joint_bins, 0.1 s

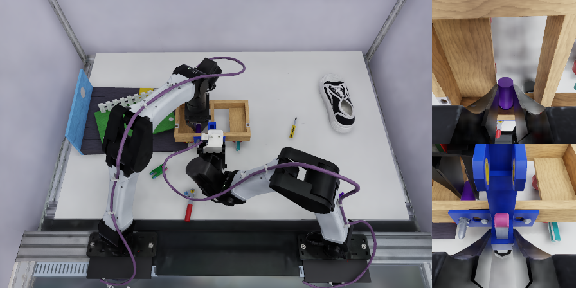R joints 68 116 56 30 64 27, 297 45 73, 98 2 -21, 2 -100 -1, 24. L joints -31 123 105 -62 -6 -31, 366 92 82, 21 1 -98, 1 -100 -1, 18. Camera -181 12 955, 48 2 -88, 1 -100 -2

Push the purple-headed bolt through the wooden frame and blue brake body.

128 128 128 128 128 128 35 128 128 128 128 128 128 8
